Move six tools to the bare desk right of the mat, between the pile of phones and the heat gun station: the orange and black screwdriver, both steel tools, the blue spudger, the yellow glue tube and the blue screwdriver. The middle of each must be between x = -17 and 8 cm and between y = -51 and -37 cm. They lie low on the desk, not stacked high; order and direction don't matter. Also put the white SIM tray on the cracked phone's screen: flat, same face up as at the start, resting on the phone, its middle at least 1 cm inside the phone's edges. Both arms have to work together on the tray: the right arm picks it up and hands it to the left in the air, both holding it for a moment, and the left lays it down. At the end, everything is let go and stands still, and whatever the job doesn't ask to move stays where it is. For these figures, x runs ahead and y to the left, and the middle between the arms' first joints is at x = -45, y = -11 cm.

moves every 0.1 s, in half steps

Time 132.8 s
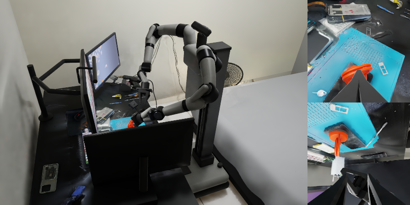C534 R483730584488571430598500482028e506642682 L467737555445554564570488571000e567662511

R495500502 L500500500500500500500
R495500502 L489500496499490502500
L500514489499490497500
L508514496499498497506
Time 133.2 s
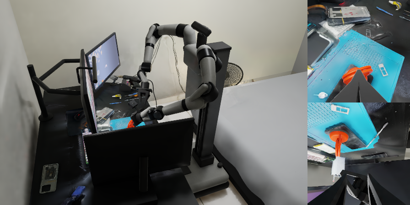C534 R482730584487571431598500482028e506642682 L465735556443553563569489571000e566661511

L505512498
L505512498
L504512499
L504508499
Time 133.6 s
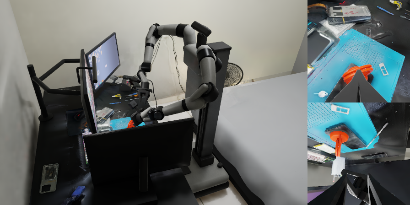C534 R482730584487571431598500482028e506642682 L465735556443553563569489572000e566661511

L503506499
L503504499
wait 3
R496510499503516499510
R492520497505532498510
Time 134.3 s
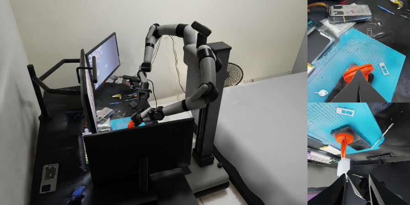C534 R480731585481572433596501473034e506642682 L465736555443553563568489572000e567662511

R500524494505536498506
R503524491503536497500
R501522490504536495500
R503520486504534495500
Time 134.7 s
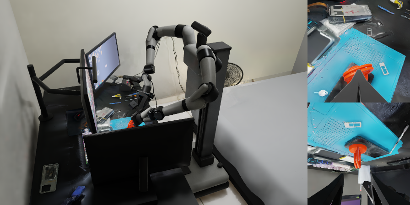C534 R478737585465576445585501447037e505646682 L466736555443553563568489572000e567662511

R501518485503534497500
R501520485501536496500
R501520485502536494500
R501520485500534494500
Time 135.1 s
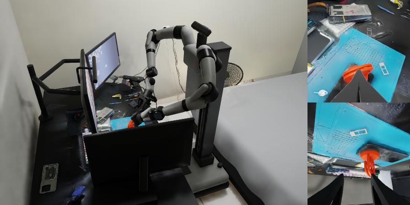C534 R477741585455578457570501428037e502651679 L466736555443553563569489572000e567662511

R502518484499534496500
R500522487502536494500
R501520485500536494500
R496520486499538496500
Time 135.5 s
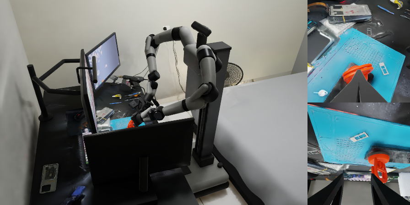C534 R476745583447580473546501411037e500659675 L466736555443553563569489572000e567662511

R499524491502538494500
R500522487500534494500
R502512488499520496500
R501512490499520496500
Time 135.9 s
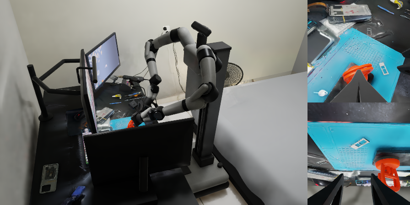C534 R475749582445582484529501404037e498666671 L466736556443553563569489572000e567662511

R498514493499526496500
R499514491497524497500
R503512491498520495500
R498512493499522496500
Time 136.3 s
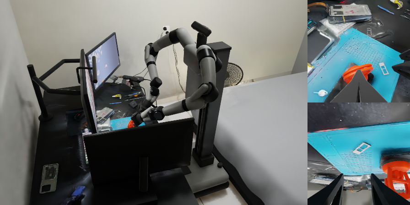C534 R475752582446584494512501401037e498671668 L466736556443553563569489572000e567662511

R497510490499522497500
R503510491499516497500
R505510493499514497500
R500508494499516497500
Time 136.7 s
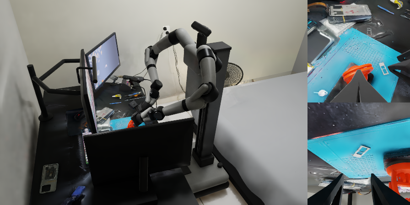C534 R474754581446584501499501400037e498675665 L466736556443553563569489572000e567662511

R498506493497516497500
R501506492497516497500
R500508494499516497500e497504478
R502506494499510497500e497496480
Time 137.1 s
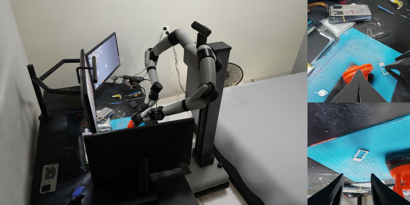C534 R474757581449586507487501401037e498678661 L466736556443553563569489572000e567662511

R502504494501508498500
R496502492498512499500
R499504491498516499500
R501506492497516497500
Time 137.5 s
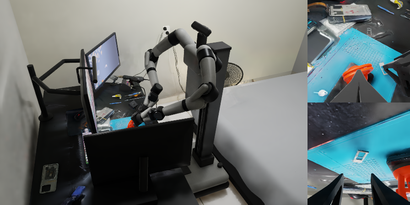C534 R473757581451586512479501402037e498679659 L466736556443553563569489572000e567662511

R503508492497516497500e498500476
R501504496498510499500e495490479
R500498494
R497494490
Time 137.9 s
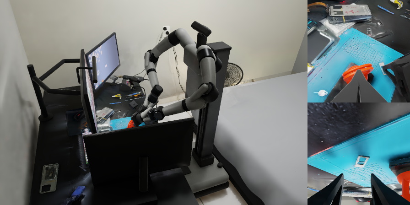C534 R473759581453587515473502404037e497679656 L466736556443553563569489572000e567662511

R499494491
R500496494
R500496494
R500496494
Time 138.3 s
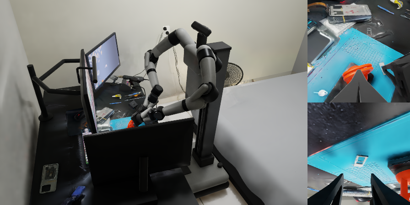C534 R473759581452587515473501404037e497679656 L466736556443553563569489572000e567662511

R499498496
hold
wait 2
R499510497
R499520497500498500500
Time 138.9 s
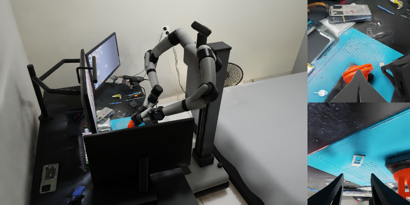C534 R472759580452587514473500404037e497679655 L466736556443553563569489572000e567662511

R499526497
R500528500501496498500
R503520497e500498489
R503516499e498494489
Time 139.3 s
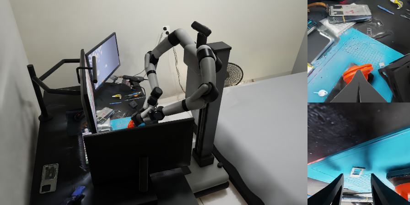C534 R473764580453587513475501403037e498680654 L466736556443553563569489572000e567662511

R500512500
R496506499
R497508501
R498506499
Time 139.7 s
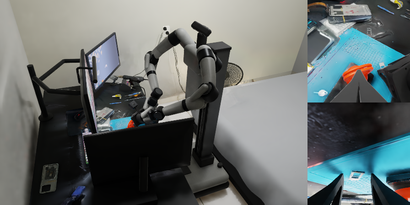C534 R473765579452587513475500403037e498680653 L466736556443553563569489572000e567662511

R499506502
R499508502
R499506502
R499506502500500500495e498494493
R499506502500500500495e498494493
R501508504503500499492
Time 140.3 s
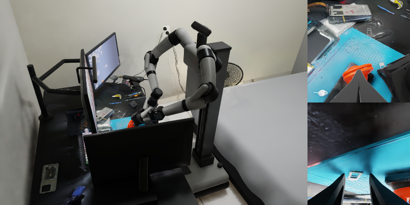C534 R472765579452587512475500403032e497679652 L466736556443553563569489572000e567662511

R501506504503500499492
R501506504503500499492
R502506505501500498492
R502506505501500498492
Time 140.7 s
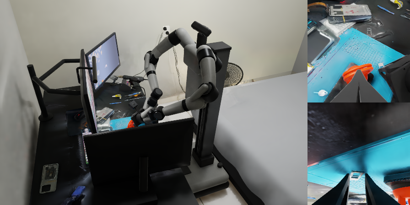C534 R472765579452587512475500403019e497679652 L466736556443553563569489572000e567662511

R504504501501500498492
R504504501501500498492
R504504501500500500493
R504504501500500500495
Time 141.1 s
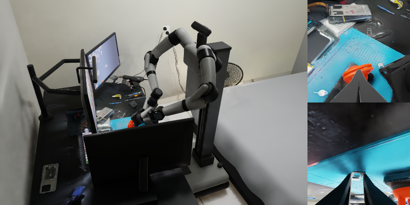C534 R472765579452587512475499403016e497679652 L466736556443553563569489572000e567662511

R504504501503500499495
R503494503503500499506
R501480504
R501470503
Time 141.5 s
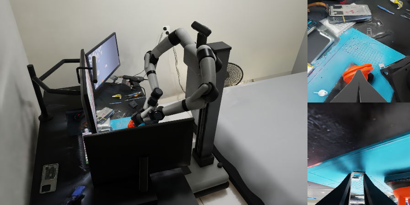C534 R473764579453587512475500403016e497679652 L466736556443553563569489572000e567662511

R498462499
R493472502
R493484502
R495490502
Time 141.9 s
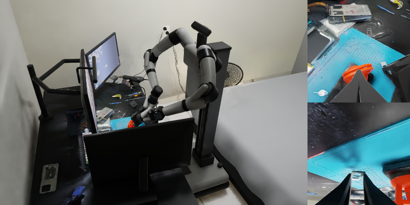C534 R473761579453587512475500403016e497676653 L466736556443553563569489572000e567662511

R497492501
R496492501
R496494499
R498494499
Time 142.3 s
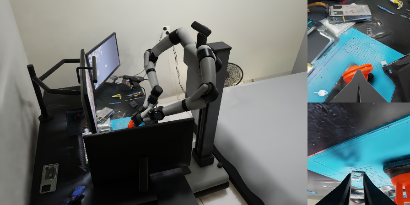C534 R473760579452587513475501403016e497676653 L466736556443553563569489572000e567662511

R498496499
hold
hold
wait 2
R502492501497484503500 L500500500500500500533
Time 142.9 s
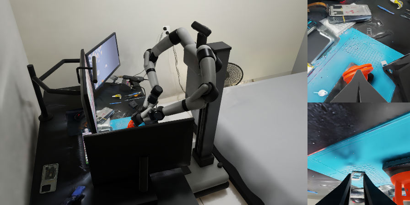C534 R473759579452587512476500403016e496675654 L466736556443553563569489572006e567662511

R504484501496468505500 L500500500500500500533
R504480501497460508500 L500500500500500500522
R500480500497462508500
R503478499495460507500
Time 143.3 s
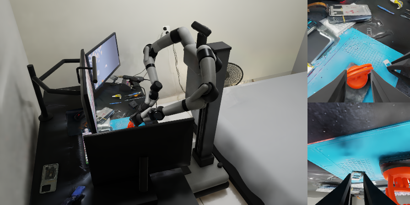C534 R474756579449586500498499400016e496669659 L466736556443553563569489572032e567662511

R503478499495460509500
R503480503497460508500 L503500503496508499500
R504480501495460507500 L507498509494518500500
R504476499495462507500 L512496515489526500500
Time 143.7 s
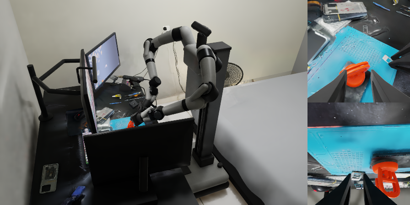C534 R475752579447583482526496404016e497661664 L467736556447555564572489569032e567661511

R506480500497462508500 L511494512487528500500
R507480498495460507500 L511496512487530500500
R506480500495460507500 L509496516489532500500
R506478502497460508500 L511496517489530500500
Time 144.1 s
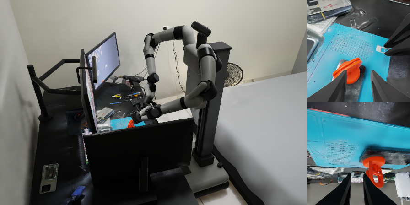C534 R475748580451580465554496416016e498653669 L470736558462561569585494552032e564659512

R508478501498460506500 L511494517489530500500
R511480500496460505500 L509492518489532502500
R510480501496460505500 L507492515489532502500
R509484505498460506500 L511492517489532502500
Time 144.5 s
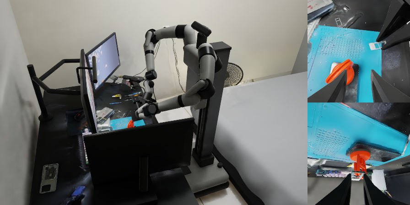C534 R478743579461577449576496435016e500647671 L473735561476567571594497534032e562657513

R504484506497462508500 L511494517489530502500
R502492505499478504500 L505496510491520501500
R507494505501480503500 L503496510494518500500
R509492503499472504500 L507498509492522499500
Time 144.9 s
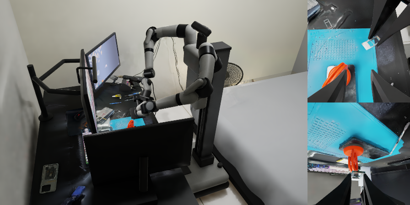C534 R478740579468575442586498450016e501644672 L475735563486571570598498521032e560656514

R505490504499472504500 L507496511491522501500
R504492508501478503500 L507494511493520502500
R507492505501478503500 L506496508493518502500
R507494505499478504500 L506500506494518500500
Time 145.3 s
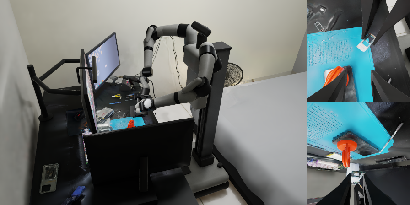C534 R479737579475573437593499462016e502641672 L476734565493573568599499511032e558656514

R506498506501480504500 L506498508494516500500
R508498507499480502500 L504496508494516500500
R506492502499480502500 L506496506493518502500
R504492501499482502500 L504496508493518502500
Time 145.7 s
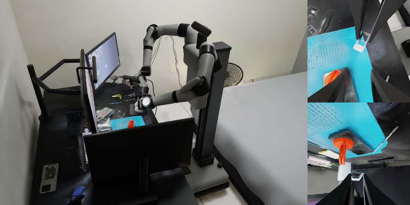C534 R479736580482573434597501474016e502640672 L477734566500576565600499501032e556655515

R508492503499480502500 L506498506494516500500
R508496503499484502500 L502498505496512501500
R506496502499484502500 L505498504496514501500
R508496503497482501500 L505500504494516500500
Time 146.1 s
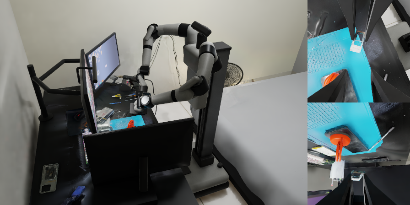C534 R480735580487572432599502484016e503639672 L479734567505577563600499493032e555655516

R506494502499480504500 L504498506494516500500
R509494503499480502500 L506496508494518500500
R508496501499484502500 L505498504496514501500
R506500500500492500500 L502500501497508501500
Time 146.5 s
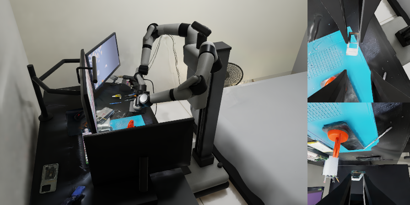C534 R480733581493571430600505495016e503638671 L479733569510579560599499485032e553654517

R508502501
R508502501
R508502501
R508504501
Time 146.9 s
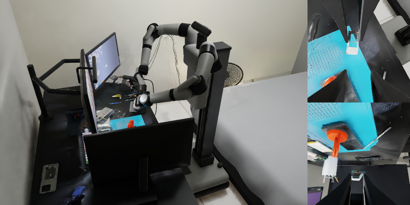C534 R480733581494571430600504495016e503638671 L480733569511579560599499484032e553655517

R506502500
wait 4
L500502506
L502506513
L500502519
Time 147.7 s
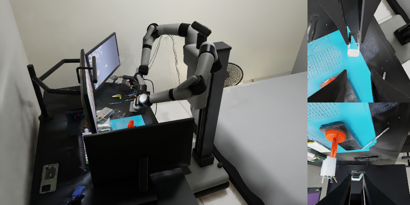C534 R481733581495571430600504496016e503638671 L480734570513580559598498482032e553655517

L495496520
L494492517
L496494518
L498500516
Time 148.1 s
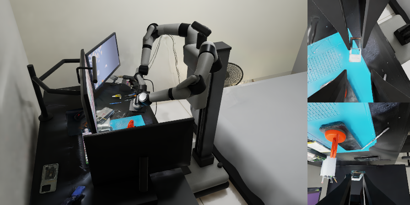C534 R481733581495571430600504496016e503638671 L480734571513580559598498482032e552654518

L500502519
L500500519
L498498516
L499500515
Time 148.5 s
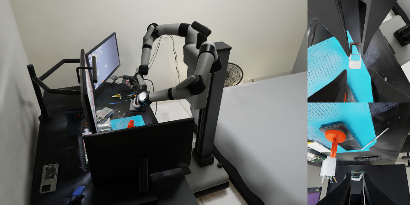C534 R481733581495571430600504496016e503638671 L480734574513580559598498482032e551655518

L499500515
L498498512
L497498509
L497498508
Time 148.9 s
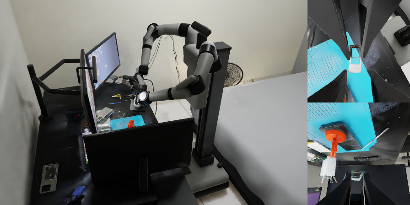C534 R481733581495571430600504496016e503638671 L480735575513580559598498482032e551655518

L496498505
L498498506
L498498506
L498498506
hold
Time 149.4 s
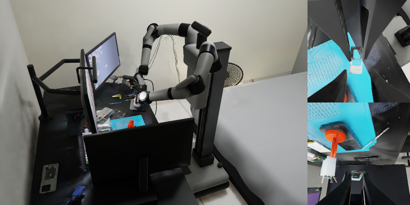C534 R481733581495571430600504496016e503638671 L480734575512580559598498482032e551655518

hold
L496490505
L495482509501500503500
L495484509501500504495
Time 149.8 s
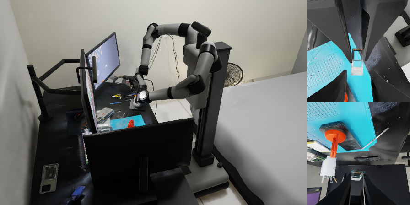C534 R481733581495571430600504496016e503638671 L480734576512580558598499482032e551654518

L496490505501500503495
L499496497500498500492
L499498497501498498492
L499498497501500498492
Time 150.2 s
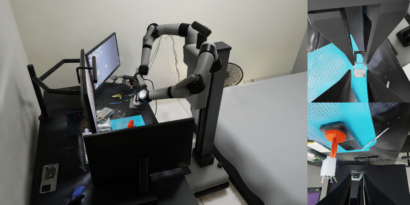C534 R481733581495571430600504496016e503638671 L479733577511580558598500482020e551654518

L499498497503500499492
L500498500502500501492
L501498498501500498494
L500498500503500499495
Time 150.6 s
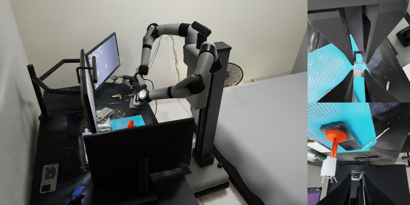C534 R481733581495571430600504496016e503638671 L479733576511580559598500482014e551654518

L500498500503500499495
L500498500500500500506
hold
hold
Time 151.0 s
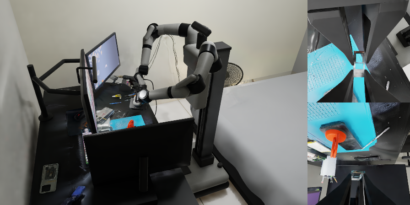C534 R480733581495571430600504496016e503638671 L479733576511580559598500482014e551654518

hold
R500502500500500500514
R500502500500500500514
R500500500500500500509
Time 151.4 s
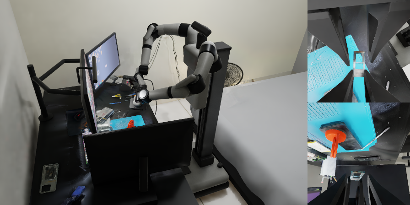C534 R480733581495571430600504496028e503638671 L479733576511580559598500482014e551654518

hold
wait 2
R501492509 L500494494
R504486518 L498488487
R505480523 L498484487
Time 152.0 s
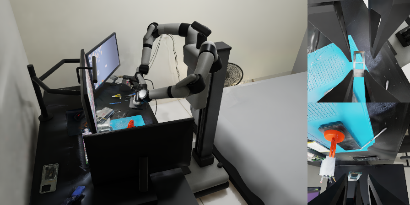C534 R482732582495571430600504497029e504637672 L479731576511580559598500482014e551653518

R498482518 L496486488
R498490512 L497490490
R501496509 L498492495
R503500510 L498492493
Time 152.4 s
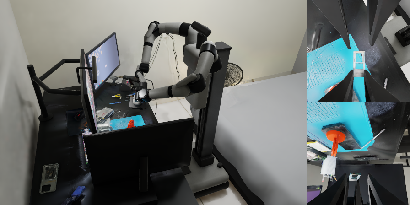C534 R482731585495571430600504497029e505635674 L479730575512580559598499482014e552652518

R500498511e503490497 L496492492
R501498509e504488495 L496492492
R497498508 L497492490
R497496503 L497492490
